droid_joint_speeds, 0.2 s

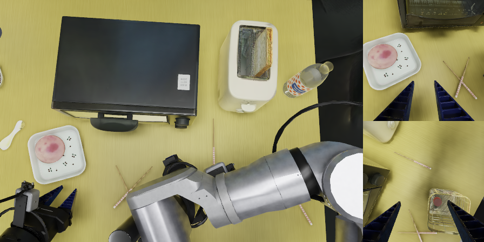R joints -99 -29 89 -116 -78 89 87, 262 -47 169, 20 -29 -94, -90 -44 -6, 85. L joints 44 51 -1 -140 34 32 73, 234 268 111, 64 -27 -72, -20 -96 18, 39. Camera 300 3 872, 15 -4 -99, 0 -100 4

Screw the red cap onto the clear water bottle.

[-0.04, -0.16, 0.01, -0.17, 0.06, 0.00, -0.05, 0.17, -0.14, 0.02, -0.02, -0.09, 0.07, 0.29, -0.14, 0.63]
